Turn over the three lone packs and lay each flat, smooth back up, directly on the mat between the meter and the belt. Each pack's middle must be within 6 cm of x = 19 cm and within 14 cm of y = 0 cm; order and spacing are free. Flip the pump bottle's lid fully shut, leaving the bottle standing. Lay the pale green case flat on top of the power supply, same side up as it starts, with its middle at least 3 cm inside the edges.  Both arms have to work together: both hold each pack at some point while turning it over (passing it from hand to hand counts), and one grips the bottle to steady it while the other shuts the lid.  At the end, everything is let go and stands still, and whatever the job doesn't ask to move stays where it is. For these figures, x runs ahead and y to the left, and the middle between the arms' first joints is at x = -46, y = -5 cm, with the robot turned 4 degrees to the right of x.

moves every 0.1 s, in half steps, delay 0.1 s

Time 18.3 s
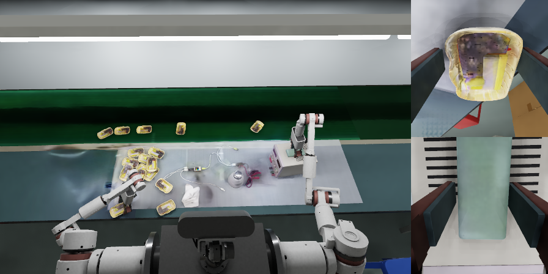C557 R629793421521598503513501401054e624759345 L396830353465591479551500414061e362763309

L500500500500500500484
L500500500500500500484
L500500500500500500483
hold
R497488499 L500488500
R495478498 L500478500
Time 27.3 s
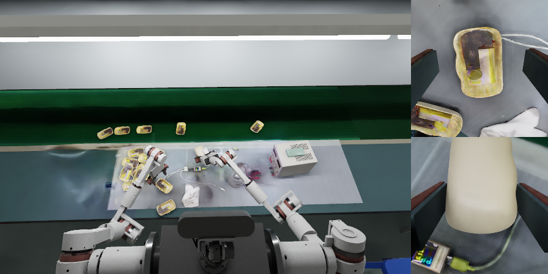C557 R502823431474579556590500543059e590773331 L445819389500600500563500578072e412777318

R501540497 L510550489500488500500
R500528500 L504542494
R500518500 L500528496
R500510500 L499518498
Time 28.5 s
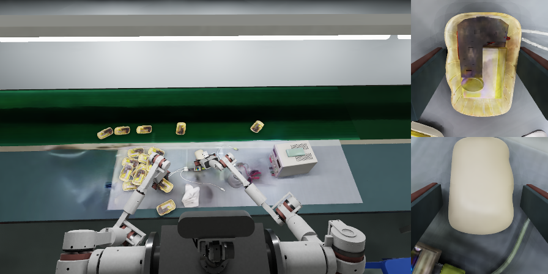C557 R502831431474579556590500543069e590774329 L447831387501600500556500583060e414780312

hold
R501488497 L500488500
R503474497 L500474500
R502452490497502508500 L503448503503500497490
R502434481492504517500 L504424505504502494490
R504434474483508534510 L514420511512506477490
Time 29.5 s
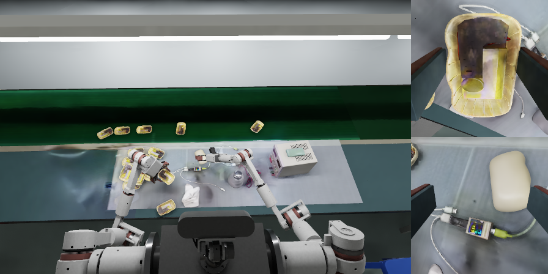C557 R501809421446573542584546529078e597778323 L454806391533593516558467574060e413781309

R506448464467516559500 L538440526530510440490
R506446464467516559500 L554450528531512438490
R503444463468516561500 L559460533532512439490
R499448465468516561500 L568472533530512440490
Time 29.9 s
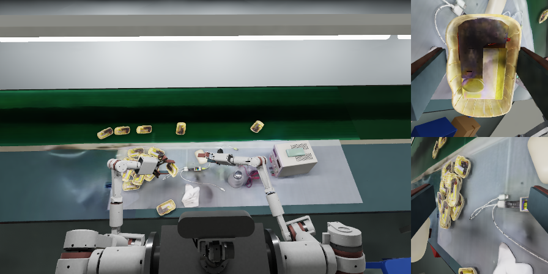C557 R501797413421551534555583504078e599783310 L465793398573561530540426554060e416785299

R499452463466514560500 L577480533529514438490
R487464471472512550500 L569486535527512444490
R477476478477510541500e445504442 L565486532525512449490
R477488484485506525500e457500463 L546490523515508465490e502492528
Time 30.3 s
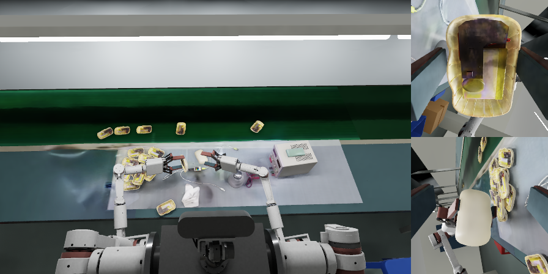C557 R500786407409523535517597480078e595786296 L481789404594516529507405532060e422785296

R484498494494504511500 L527494516508504479490e488494521
R491500495 L511500506505504491490
hold
hold
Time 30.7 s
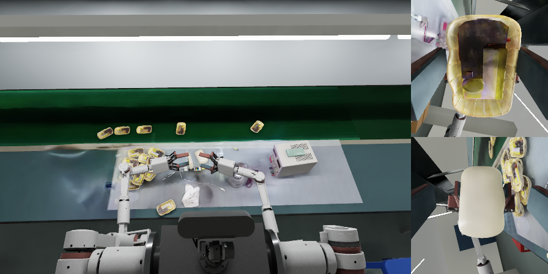C557 R496785405408516536508597475078e589786291 L486787407596500527493404526060e423784300

hold
hold
R492500497
R482500495
R466500487499498498500
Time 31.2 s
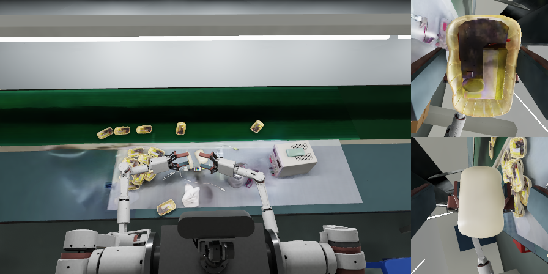C557 R496785405408516536507597475078e588786291 L486787407596500527493404526060e422784300

R451498480
R454498481501500497500 Le480502494
R459500483 Le475502494
R471498489e505502502
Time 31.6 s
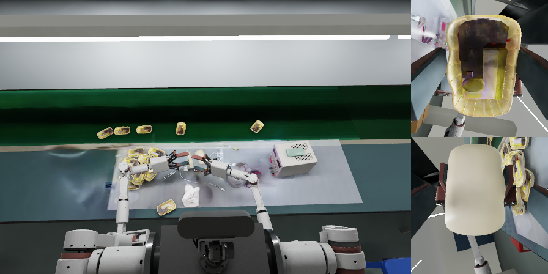C557 R487786402408518536509596475078e585786289 L486787408596500527493403525060e421784300

R481498493e514502507
R491502495
R497500499
R499500498500500500462
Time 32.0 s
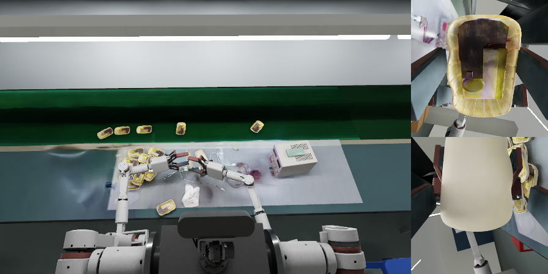C557 R483786400408518536509596475078e585786289 L486787408596500526493403525060e420784300

R500500500500500500462 Le485502496
R500500500500500500472 Le488502497
R500500500500500500483
R500502500500500500483
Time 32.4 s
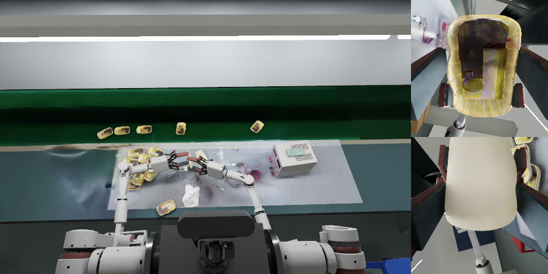C557 R483785400408517536509597475059e585786289 L486787408596500526493403525060e418784300

R500500500500500500483
L500500500500500500515
L500500500500500500515
L502498499500500500512
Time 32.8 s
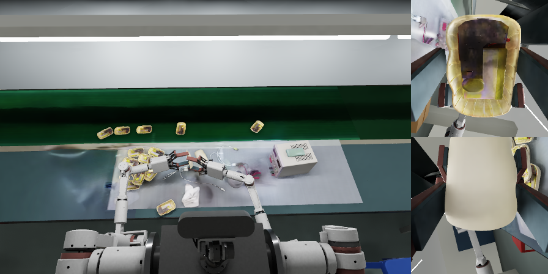C557 R483785400408517536509597475059e585786289 L486787408596500526493404525065e418784300

hold
hold
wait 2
R505502502 L490500498
R511502504501498497490 L480500494
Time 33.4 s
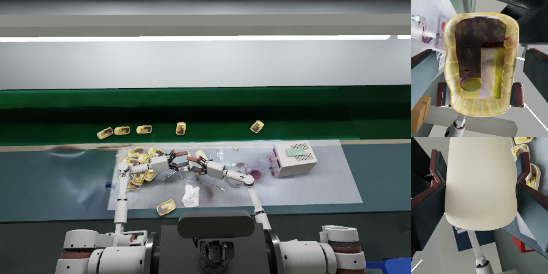C557 R483785400408517536509596475059e585786290 L486786408596500526493403525073e418784300

R512510512507496486490e529502531 L466504483502504505500
R512518521513494476490e535500543 L455510474508510512500
R504530527522490461490 L460516461514520526500
R497540537528488450490 L469522451520530539500
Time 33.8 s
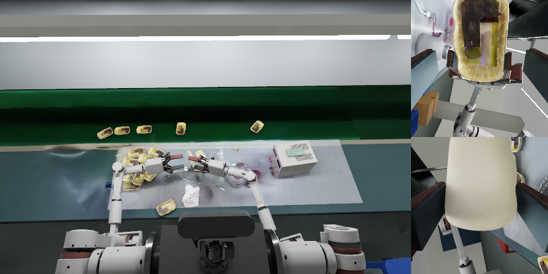C557 R485790403410528534524596482059e590786297 L479789402598506520502402522073e411784300

R491540539530486445490 L473524446524536544500
R492540541532486444490 L477526445528538547500
R490540540532486444490 L480526446528538547500
R488538541532486444490 L481526443526538547500
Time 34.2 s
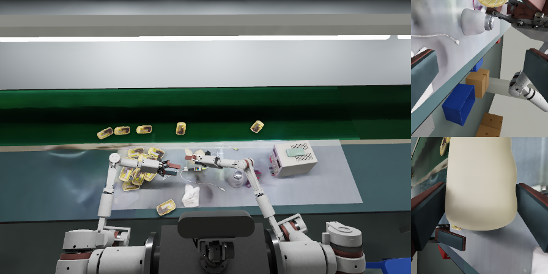C557 R484799412425556535562578507058e591781314 L473794390593537498537407498073e397780306

R488538541532484444490 L481526443526538547500
R487538539532484444490 L479524444528538547500
R487544539531486442490 L480526441528540547500
R484544538530486445490 L481526443526540547500
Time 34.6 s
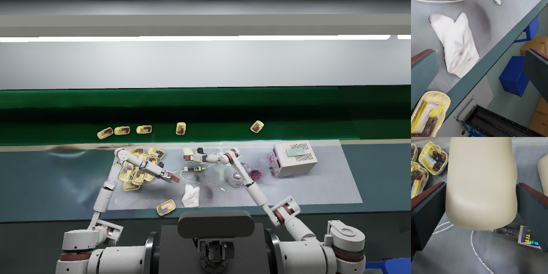C557 R483809421450575544587541529058e586773328 L469800377570569485562429466073e389775312

R485542535525486453490 L482524442526538547500
R485544531522488461490 L481526443528538547500e500490520
R490532522513494476490 L481530445526540547500e507494521
R491522509505496487490 L485530448525540546500
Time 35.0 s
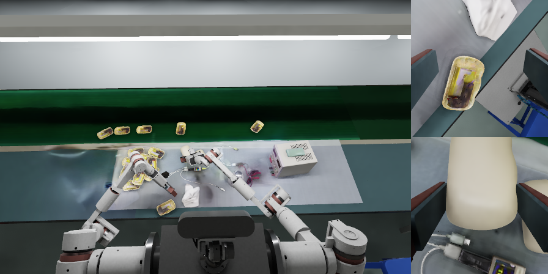C557 R481819428471579554591505541058e576766335 L463806365535593486568465435073e387772317

R495510504504498494490e497486517 L490538463523536540500
Re507490516 L495544478518530536500
L498536486513520525500
L500526491508512512500e528522480
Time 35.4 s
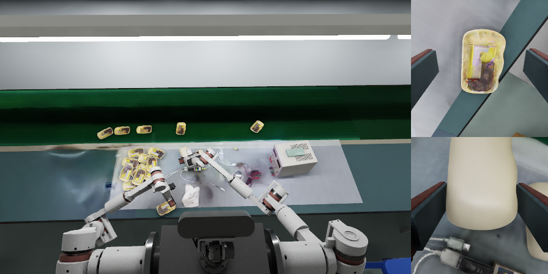C557 R479821428474579555590500543058e575764337 L460814359505600497556495417073e389771321

L499514494502506505500e525522478
L504504494
hold
hold
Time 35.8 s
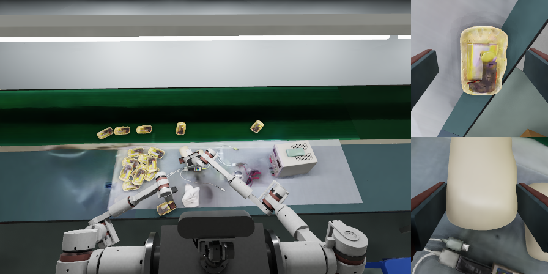C557 R480821428474579555590500543058e575764337 L460817358500600500552500415073e392774318

hold
R500510500 L499508498
R500518500 L498518496
R501532497 L497538493500504500500e508522464
R502546495 L495554489500506500500e510528449
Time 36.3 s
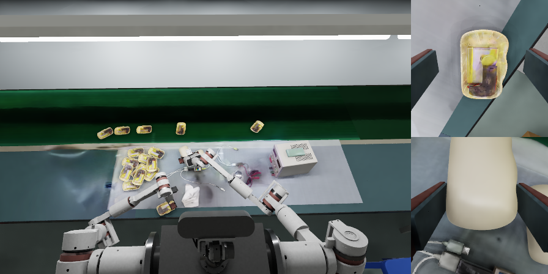C557 R479822429473579556590500543058e575764337 L460819358501600501552500414073e392774317

R502540495 L496552486
R501530497e502496505 L496542491499502503500
R500518500e504494509 L498530495e514516472
R503510501 L498518496e521518469
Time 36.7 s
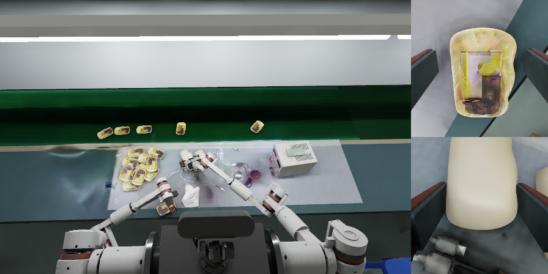C557 R480830428474579556590500543058e575765336 L459829357500600500549501413073e393778310

L501510497
L501504497
R500500500500500500514 L500500500500500500467
R500500500500500500511 L500500500500500500467e508506490
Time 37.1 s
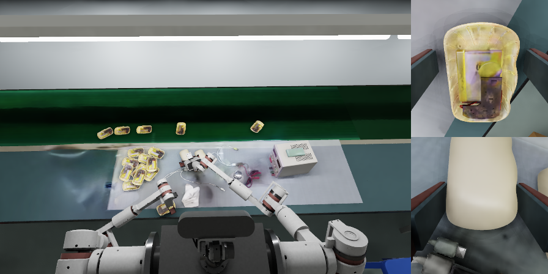C557 R479831428474579556590500543059e575765337 L459831356499600500549500413068e395780306

R500500500500500500509 L500500500500500500477e508506490
L502500499499500498483
L500500500500500500483
L498500501500500500483
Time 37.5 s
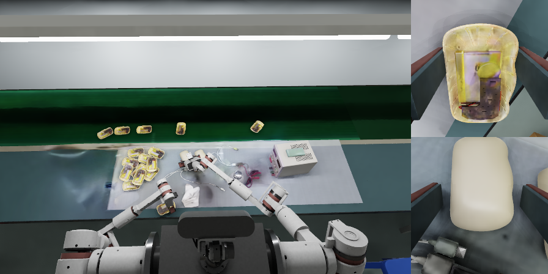C557 R479831428474579556590500543068e575765337 L459831356500600500549500413058e396781306

hold
R501488497 L500488500
R503476497 L500476500
R507454490494502507500 L502450505499498498490
R512436483491504515500 L503428507498496495490e535502515
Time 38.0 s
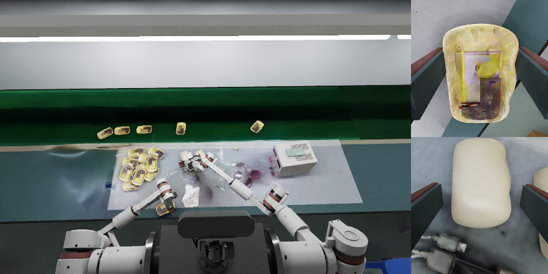C557 R480828427473579555590501543068e577765337 L459828356499600499549500413058e397781306

R521430477484508533510 L510426522492486482490e540502510
R530434473476512548510 L513432529484476470490
R538440472472514554508 L516438541479468459490
R542446472469516558500 L519446551474460453490
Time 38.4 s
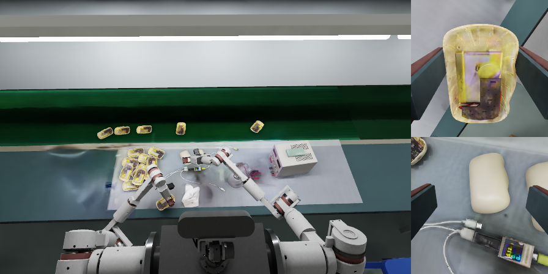C557 R484813422454576546588532534077e589771333 L461813360517598491559482421058e404780309

R543446469467516559500 L514448555473456451490
R545450469467516559500 L512448556473458451490
R541450468467516559500 L517450556471458452490
R542450466467514557500 L519450557471458452490
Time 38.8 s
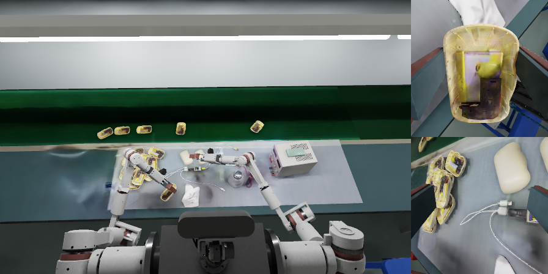C557 R492800415427559536566574511078e602779320 L465801371555582482566445449058e411780311

R539448469467514559500 L526460561473458451490
R534450469467516559500 L532468565473460451490
R519464474472514550500 L538478568471460452490
R496476473476510544500 L539482572471458452490
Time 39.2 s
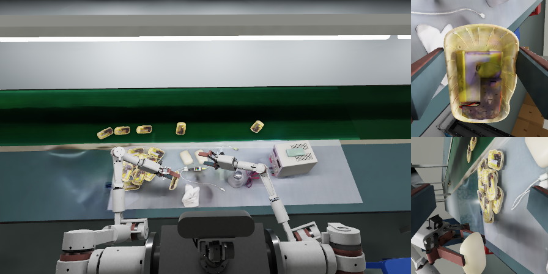C557 R499788408411531534527595486078e606785304 L472793384585552490550415483058e420779312

R486488484485508529500 L543484570470458450490
R483500492491504515500e465504472 L542484569473460451490e538506476
R491500495494500507500 L538482564475464454490e529508472
R497496499 L535488559475466459490
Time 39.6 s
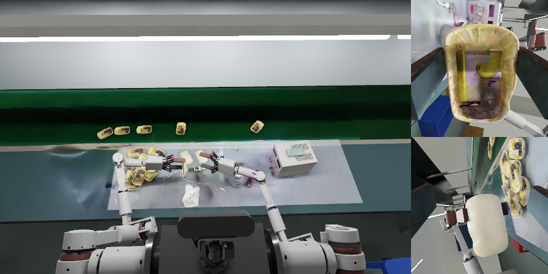C557 R497785405408517536508597475078e601787295 L481788401598517512516402513058e430780309

L525492539483476473490
L514494522492486482490e502508479
L507498510496494491490e484508485
L500504500
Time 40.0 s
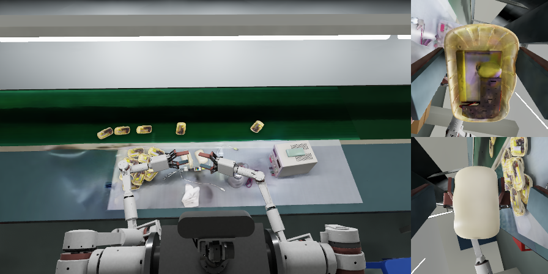C557 R496785405408516536507596475078e600787295 L486785409596500526493403524058e435780305

hold
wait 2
R492500497
R484500494
R467498486502500499500 Le471508489
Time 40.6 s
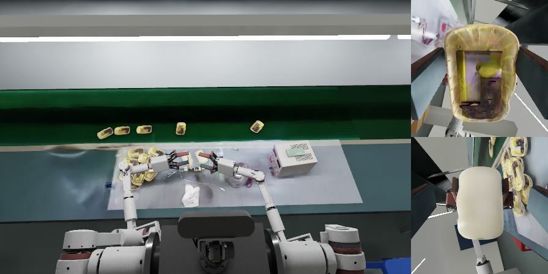C557 R496785405408516536507596475078e599787295 L486787408596500527493403525058e434781304

R455496479 Le461510487
R455494479 L500504496
R462496484500498500500
R474498490
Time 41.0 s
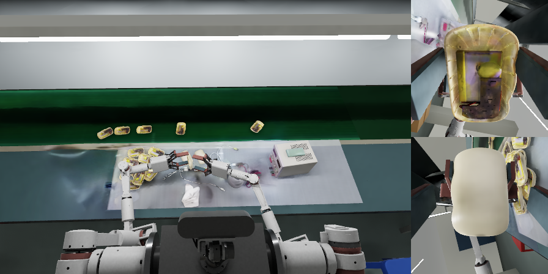C557 R487785401408517536508597475078e595787293 L486787408597501526494403525058e429782303

R484498494 Le459508488
R492500497 Le455510488
L502504495
R500500500502500499463
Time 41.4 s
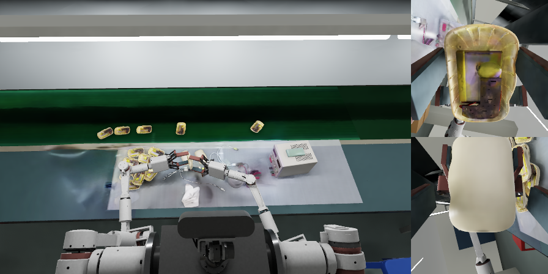C557 R484785400408517535508597475078e594787293 L486787409596500526493403525058e426783302

R498500501502500499463
R500500500500500500472
R500500500500500500484
R500500500500500500484
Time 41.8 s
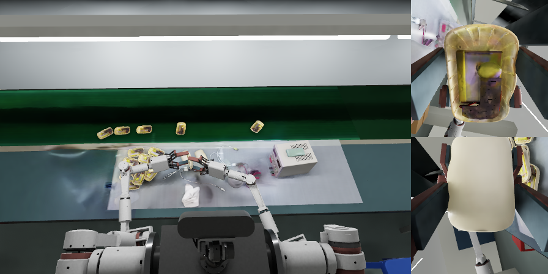C557 R484785400408517535508597476058e594787293 L486787409596500527493403525058e425783302

R500500500500500500484
L500500500500500500516
L500498500500500500516
L500498500500500500513
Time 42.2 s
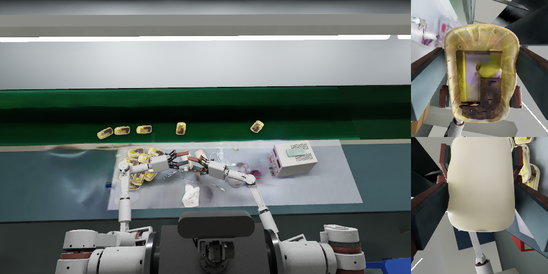C557 R484785400408517535508597476058e594787293 L486787409596500527493403525065e425783302

hold
hold
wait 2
R505500502 L490500498
R508502503501500497490 L480502494
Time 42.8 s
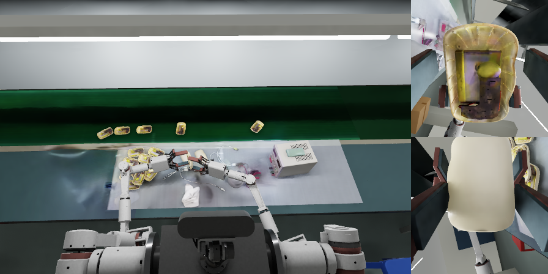C557 R484785400408517535508597476058e594787293 L486786409596500527493403525073e424783302

R505510511507496486490 L456494496e460504494
R499518518512494477490 L439486497e448502497
R481530526522492461490 L428476506
R465540529528488450490 L422462518
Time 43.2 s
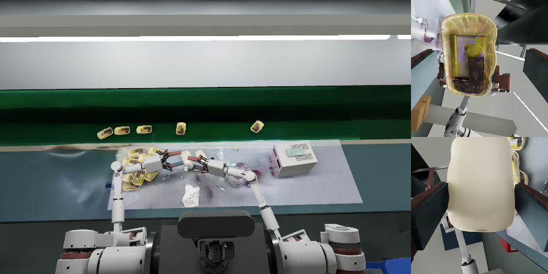C557 R484787402409524534518596480058e595787297 L478785407596500526493404525073e418784301

R458540532530486445490e472472583 L420452523
R454538534532486444490e459466583 L422450527
R451540533532484444490 L427452527
R451540531532484444490 L432456524
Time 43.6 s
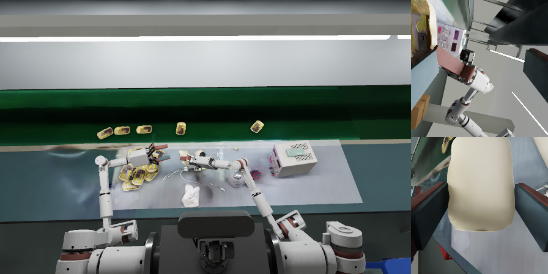C557 R476799410424555535561579507058e590780316 L460775412596500526493404526073e407781307

R451540533532486444490 L451470518
R449538532532486444490 L470480511
R453540532532486444490 L485490505
R452542531530484445490 L496498502
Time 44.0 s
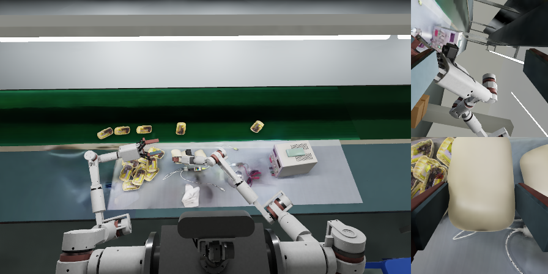C557 R467809418449574544586541529058e576769331 L451769415596500527493404525073e400778311

R460542529527486453490e421432538
R464540527522490461490e423436524
R478532519514492474490
R489520509507496486490
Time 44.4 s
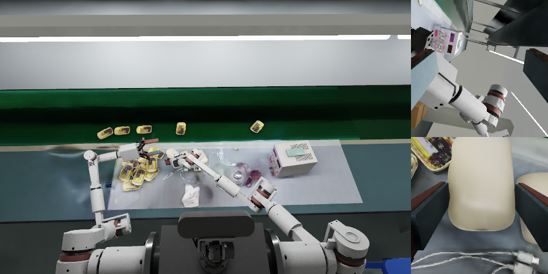C557 R460818424470579553591507541058e561757338 L450769415596500527493404525073e400777312

R497512503504500494490
hold
hold
hold
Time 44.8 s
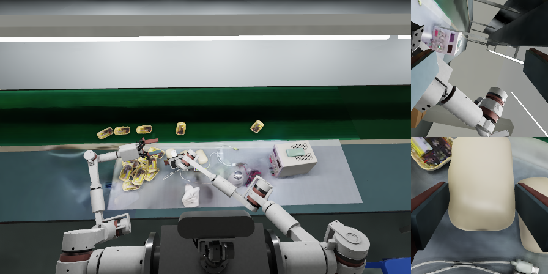C557 R459820425474579556591500542058e557754338 L450769415596500527493404525073e400777312

R500508500
R497516499
R498530496
R498540496499498498490
R499538498
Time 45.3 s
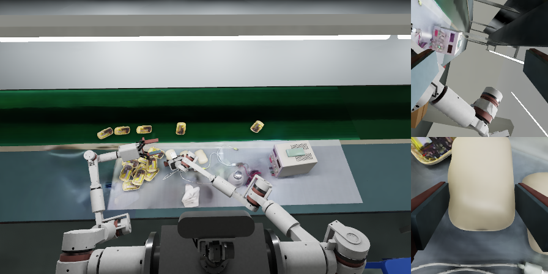C557 R458825425474579556591500542058e557753339 L450769415596500527493404525073e400777312

R503530503
R503522503
R501514502
R501506502
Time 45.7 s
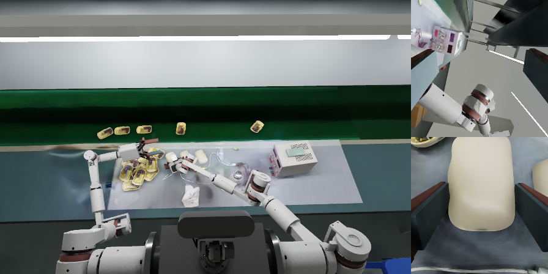C557 R458831425473579555590500543058e558750343 L450769415596500527493404525073e400777312

hold
R498502501499502498514
R498502501499502498512e499508492
R498502501499502498509e499502498
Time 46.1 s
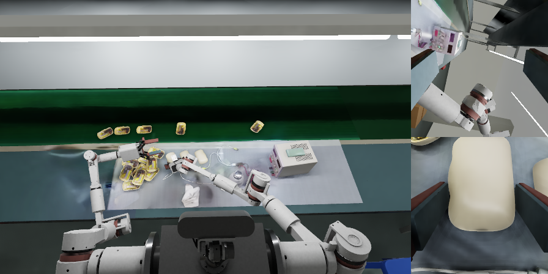C557 R459831425473579556590500544063e558750343 L450769415596500527493404525073e400777312

Re500500500
hold
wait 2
R499488498
R500476496
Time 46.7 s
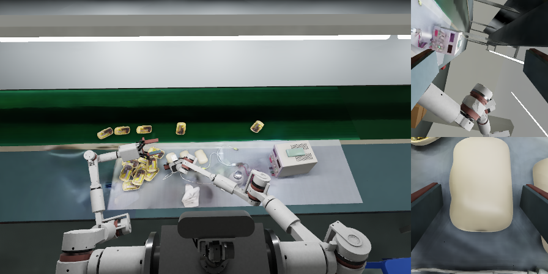C557 R459831425474579556590500543068e559750344 L450769415596500527493404525073e400777312

R512448492499502498500
R522426486500504500500e534520502
R545418482498510501510e541534493
R561420474494516501510
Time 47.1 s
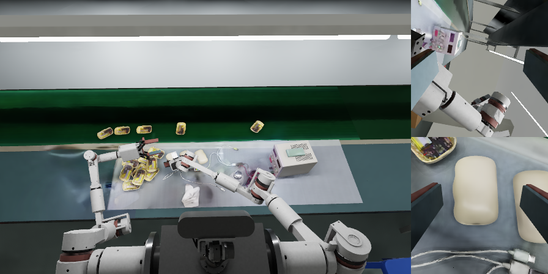C557 R462818422476579556592499540069e563751345 L450769415596500527493404525073e400777312

R566426472495516498508
R569430477496518500500e526526490
R551450486497512499500e512526479
R527470488498506501500
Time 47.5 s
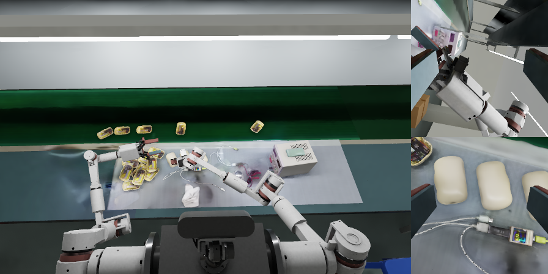C557 R476803416484582555596500529078e570755345 L450769415596500527493404525073e400777312

R510486493
R503496501
hold
hold
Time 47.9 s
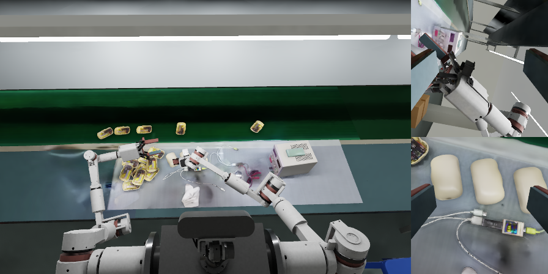C557 R479800415485582555596499527078e571756344 L450769415596500527493404525073e400777312

hold
hold
hold
hold
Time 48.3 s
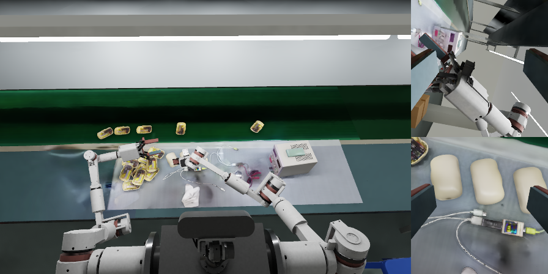C557 R479800415485582555596499527078e571756344 L450769415596500527493404525073e400777312

hold
hold
hold
hold
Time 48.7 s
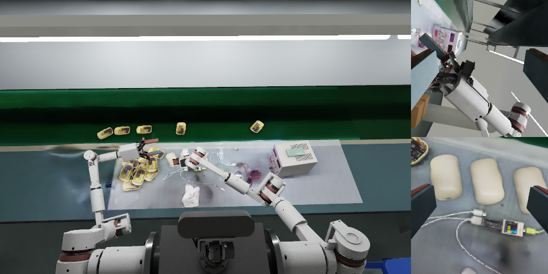C557 R479800415485582555596500527078e571756344 L450769415596500527493404525073e400777312

hold
hold
hold
hold
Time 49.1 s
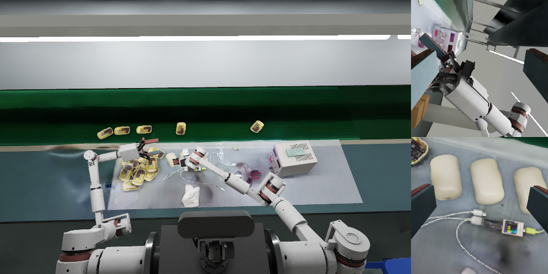C557 R479800415485582555596499527078e571756344 L450769415596500527493404525073e400777312

done
